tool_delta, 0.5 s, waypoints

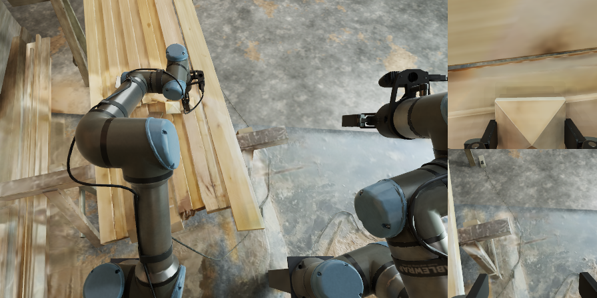R 344 578 350, -1 87 50, 100 1 0, 88. L -185 999 710, 0 100 0, 15 0 -99, 65. Camera 1014, -1 90 43, 100 2 0

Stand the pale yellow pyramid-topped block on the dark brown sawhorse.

L500500486500500500460
